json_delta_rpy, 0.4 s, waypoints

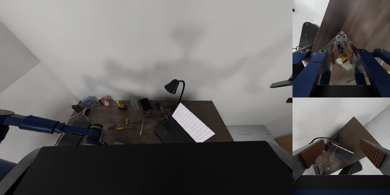R 253 -513 564, 54 12 -83, -54 -71 -45, 75. L 136 304 31, -1 1 -100, 86 52 0, 21. Base. Camera 21 2 861, 62 2 -78, -2 -100 -4

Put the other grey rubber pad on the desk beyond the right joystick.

{"right": {"position": {"x": 0.1, "y": 0.5, "z": 0.3}, "rotation": {"roll": 0.1, "pitch": -0.1, "yaw": 0.1}}, "left": {"position": {"x": 0.3, "y": -0.1, "z": 20.1}, "rotation": {"roll": -0.2, "pitch": -0.1, "yaw": -0.3}, "grip": 0.24}}
